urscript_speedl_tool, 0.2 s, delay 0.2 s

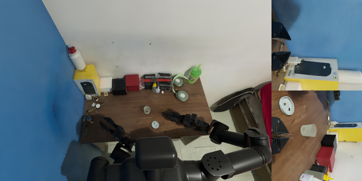R 232 1097 384, -84 35 41, 43 -2 90, 8. L -245 1039 328, -80 5 60, 60 0 80, 27. Camera 1146, -1 88 48, 100 1 0

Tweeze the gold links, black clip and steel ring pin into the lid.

speedl(in_tool([-0.031, -0.001, 0.010, 0.00, 0.00, 0.00]), a=5) # right
rq_move(239) # right
speedl(in_tool([0.000, 0.000, 0.000, 0.00, 0.00, 0.00]), a=5) # left
rq_move(190) # left
